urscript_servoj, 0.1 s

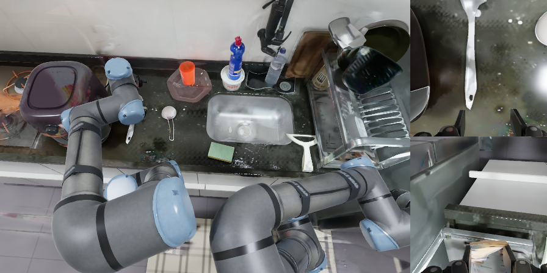R joints -161 -57 -141 -52 109 -252, 55 -598 206, 40 -20 -89, -1 97 -22, 39. L joints -65 -66 -136 -64 98 25, 320 323 158, 0 15 -99, 0 -99 -15, 53. Camera -125 -11 1005, 40 2 -91, 6 -100 0
servoj([-2.8150, -0.9923, -2.4654, -0.9125, 1.8942, -4.4000]) # right
rq_move(141) # right
servoj([-1.1348, -1.1531, -2.3809, -1.1109, 1.7139, 0.4385]) # left
rq_move(99) # left

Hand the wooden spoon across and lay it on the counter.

servoj([-2.8049, -0.9078, -2.3993, -1.0433, 1.7497, -4.4217]) # right
rq_move(255) # right
